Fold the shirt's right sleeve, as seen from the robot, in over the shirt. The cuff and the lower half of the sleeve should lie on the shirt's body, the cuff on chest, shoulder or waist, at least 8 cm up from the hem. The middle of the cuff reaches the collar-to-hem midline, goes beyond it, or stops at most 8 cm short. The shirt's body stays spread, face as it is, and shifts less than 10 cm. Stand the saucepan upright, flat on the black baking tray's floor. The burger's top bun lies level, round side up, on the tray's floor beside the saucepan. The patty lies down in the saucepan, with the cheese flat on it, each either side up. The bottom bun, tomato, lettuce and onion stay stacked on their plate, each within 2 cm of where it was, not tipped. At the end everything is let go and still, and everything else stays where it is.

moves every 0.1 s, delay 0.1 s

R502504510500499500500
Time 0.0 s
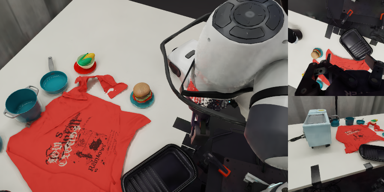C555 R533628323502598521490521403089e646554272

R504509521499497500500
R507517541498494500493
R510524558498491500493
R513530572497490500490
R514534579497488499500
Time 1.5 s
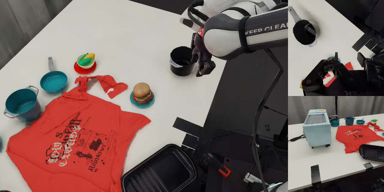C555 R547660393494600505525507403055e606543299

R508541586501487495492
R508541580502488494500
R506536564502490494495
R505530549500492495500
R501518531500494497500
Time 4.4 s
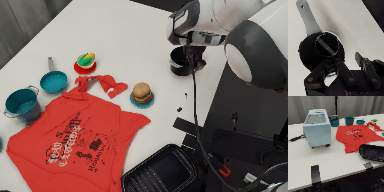C555 R550696422498600501539502408045e561562324

R500501509504500499500
R500499508503500500500
R501500507503500500500
R501500506
R501501504
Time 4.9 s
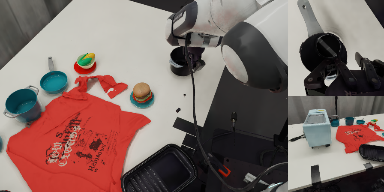C555 R550697423498600502539503408045e561564325

R501501502
hold
R501502499
hold
hold
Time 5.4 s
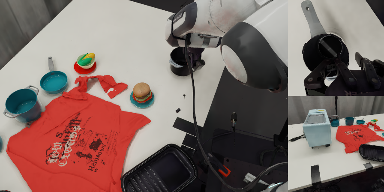C555 R550697424498600504539505408045e561564326

hold
hold
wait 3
R499499499500500500460
R499499499500500500460
R499499499500500500460
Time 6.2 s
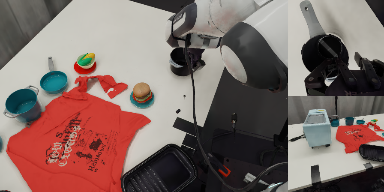C555 R550697424498600504539505408036e560564326

R499499500500500500469
R500498500500500500479
R500498500500500500489
R500498500500500500495
R500498500500500500495
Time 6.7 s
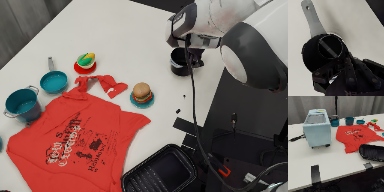C555 R550697424498600504539505408005e561564325

R500498500500500500495
R500498500
R500498500
R500498500
R500499500
R500488499
R500477499
R499460496
R499447492
R494439476498509499495
R489435463497518500495
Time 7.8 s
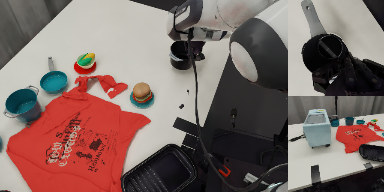C555 R549687426498600507540507408005e564559321

R481447441497524500495
R474460425497527500495
R470477414497526500495
R468489409497526501495
R469495410498526502495
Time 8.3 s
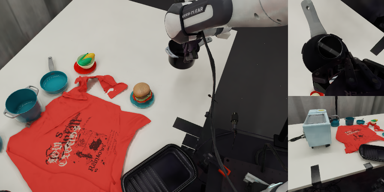C555 R540670406501600506513505401005e578547307

R470496414500526502495
R470496417501527502495
R468495418502527503495
R468494420502528502495
R469495422502528502495
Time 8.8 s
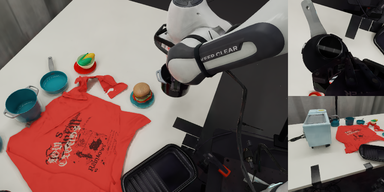C555 R528670373502600503482504402005e596541299

R470496424502528501495
R471497426502528500495
R472498427501528499495
R472498428501528498495
R472501428501529498496
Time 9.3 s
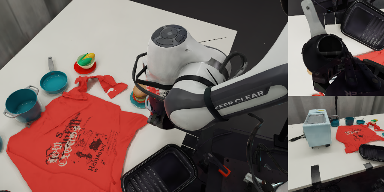C555 R514669342501600503451503413005e604540295

R472505426500529498495
R472514427499530498495
R472523429499530497495
R475533440500528497495
R476540450500525497495
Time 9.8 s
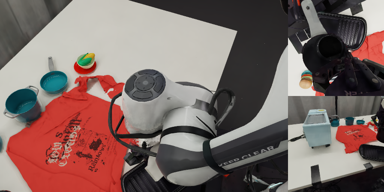C555 R504671312501600503426503433005e600540291

R481538466500521497496
R484533477500517497495
R488522490500512497495
R490513497500508498495
R492508500500505498495
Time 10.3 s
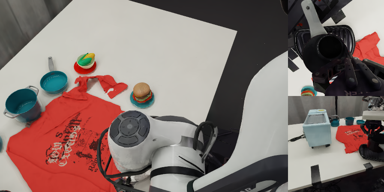C555 R499681299502600502415503448005e589541288

R494505501500504498495
R495505501500504498495
R496505501500504498496
R497505500500503498496
R498505500500502498496
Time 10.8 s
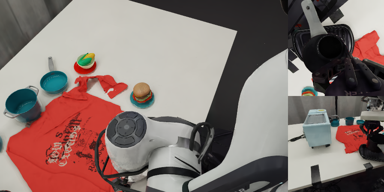C555 R498682299503600502413503450005e587541288

R499503500
hold
hold
R502498500
R503498500
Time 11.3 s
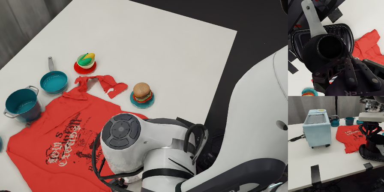C555 R497683299504600502413504451005e584542288

R503498500
R502498500
R502498500
R501497500
R501497500
R500507499
R499516499
R499527499
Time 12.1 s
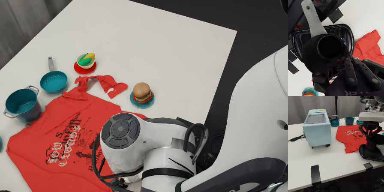C555 R498683299505600502413505452005e584542288

R498537500
R498538501
R498534502
R498528502
R497522502
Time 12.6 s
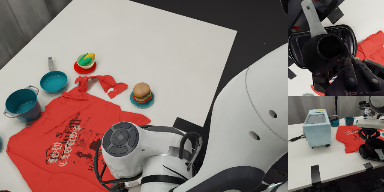C555 R498692299506600502412506453005e577543287

R496516501
R496511501500498502496
R496508500500497502496
R496507500500497502496
R496507500500497502496
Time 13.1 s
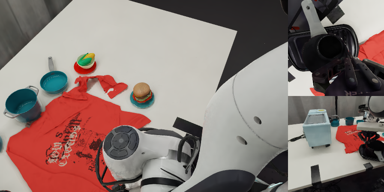C555 R498695299506600502412507454005e574545287

R496507501500497502496
R497507501
R499506500
R500503500
R501503500
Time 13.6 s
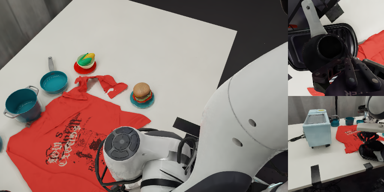C555 R497696299504600502413505451005e573545287

R501503500
R501503500
R501503500
R501503500
R501502500
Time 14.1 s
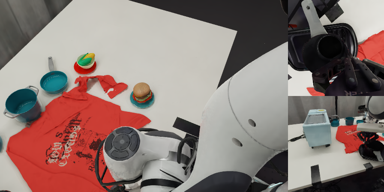C555 R497696299504600502413505451004e573545287

R501502500
R501502500
R501502500
R501502500500501500532
R501502500500501500532
R501502501500500500529
R501499501500500500520
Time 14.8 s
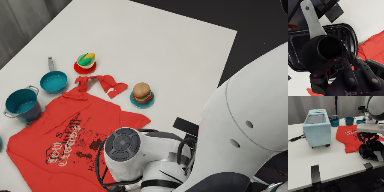C555 R497697299504600502413505451021e572545287

R500496501500500500510
R499494501
R499494500
R499494500
R499494500
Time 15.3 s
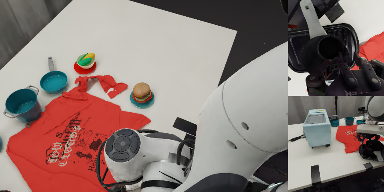C555 R497698299504600502413505451036e571546287

R500495500
R501497500
R503499500
R504488500
R503477501
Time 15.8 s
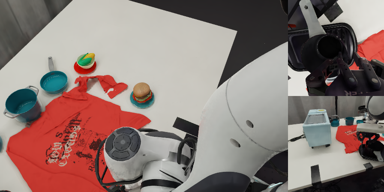C555 R497696299504600502413504451036e573545287

R502457509500502500500
R501442517499504500500
R503445543498509501511
R505454565498512501511
R508473583498513500514
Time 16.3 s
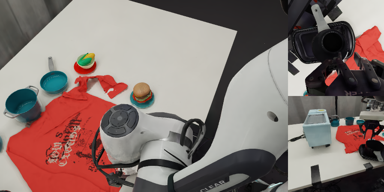C555 R497681305504600499410503456043e584542289

R508489590497513499506
R505500590497513499512
R502505588496513499507
R498508589496513498512
R497510591496513498507
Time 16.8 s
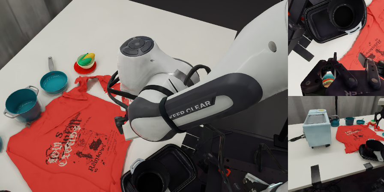C555 R501674338501600494404499473061e586542294

R496511593496514498512
R495512594497514497506
R495516595497513497512
R495520595497513497506
R495528587497512497512
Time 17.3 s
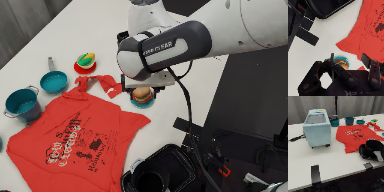C555 R502673371499599488400497491076e573547303

R495535579497511497507
R494537560497509497508
R492535545498507497500
R491527527499504497500
R491519515499502497500
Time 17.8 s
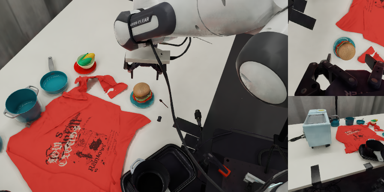C555 R502681394498599485400498504088e560558314

R492513508
R493509505
R495509505
R496509504
R498509504
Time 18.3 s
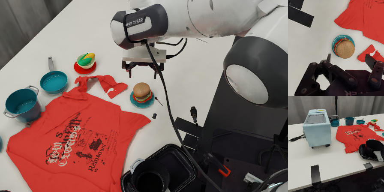C555 R501683396499599484400499504088e557561317

R498508503
R499505502
hold
hold
R500497499
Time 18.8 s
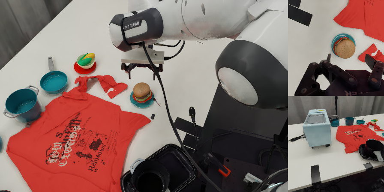C555 R500686397500599484400501505088e555563318

R500497499
R501498498
R501498498
R501498498
R501498498
R501498498
R501498498
R500506499497500498500
R499514500493500496500
R498525501492500495500
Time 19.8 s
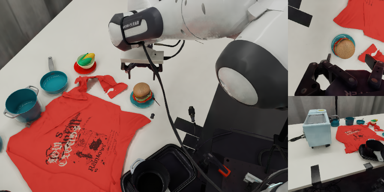C555 R500685396500598482400501505088e555564318

R496534505491500494500
R495538506494500495500
R495536505497500496500
R495531504
R496525502
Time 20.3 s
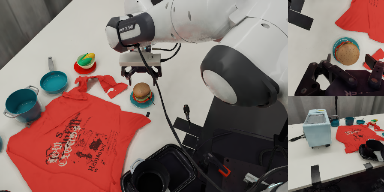C555 R501694395506596473400507505088e551570323

R495517504
R496511506
R496508507
R496507508
R496508507
R496508507
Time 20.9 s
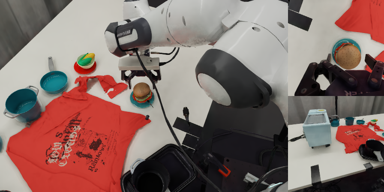C555 R500697394507596472400509505088e549572324

R497508506
R498507506
R499505504
R499502502
hold
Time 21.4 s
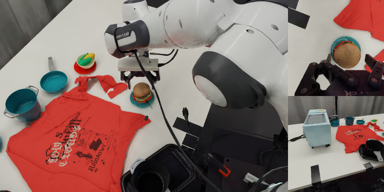C555 R500699396507596474400508505088e548574325

R500498500
R500498500
R501498499
R501499499
R501499499
R501499499
R501499499
R501499499
R501499499500500500460
R501499499500500500460
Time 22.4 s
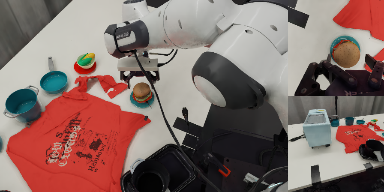C555 R499699396507596474400508505087e548574325

R501499499500500500460
R501499499500500500460
R501499499500500500465
R501500498500500500468
R501500498500500500468
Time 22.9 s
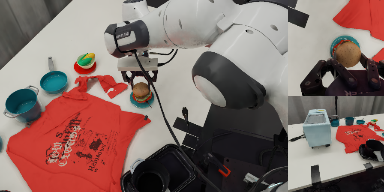C555 R499699396507596474400508505062e548574325

R501500498500500500468
R501500498
R501500498
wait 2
R500489499
R500478499
R503464491500502501490
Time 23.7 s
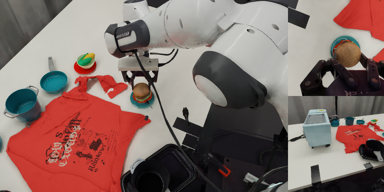C555 R499699396506596474400508505062e549573324

R507453484501504500490
R516450462501509500490
R524452443502514499490
R533464426503515499490
R537476416504514499490
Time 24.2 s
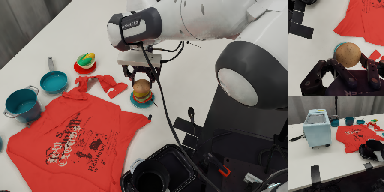C555 R501685387501597475402506517062e557561316

R540486411504514500490
R541491410504514500490
R541493412505514501490
R540492415505514502490
R537496417506515503490
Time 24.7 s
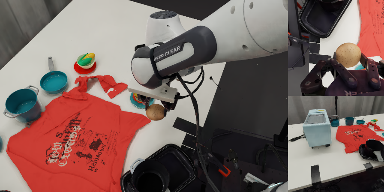C555 R515683356499598479407507536062e578545301

R534500420506515503490
R529507430505514503490
R524512440505513503490
R516512460505511503490
R510510475504508502490
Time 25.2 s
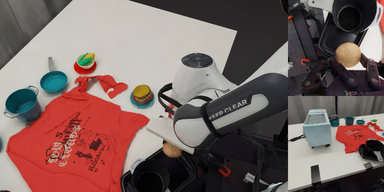C555 R528688327494598483415504553062e600540293

R502504490503505502490
R496498500502503502490
R492495505502502502490
R490493506
R490493506
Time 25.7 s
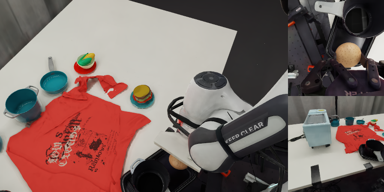C555 R532691321492599486418502557062e603540291

R491493506
R492494506
R493496505
R496498504
R498499502
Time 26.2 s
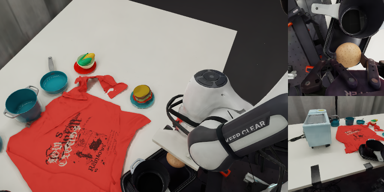C555 R530690323490599487419499558062e604540291

hold
R502501500
R502502500
R502502500
R502502500
R502502500
R502502501
